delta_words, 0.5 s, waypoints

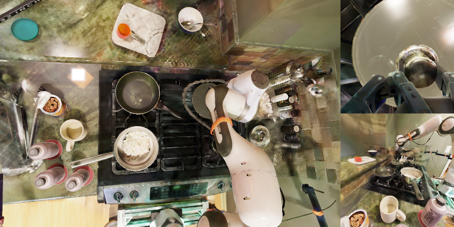R 411 831 197, 0 100 0, -83 0 57, 44. Camera 929, 22 96 14, 97 -23 0

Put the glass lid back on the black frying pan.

R left 15 up 65 ccw 1 close 40
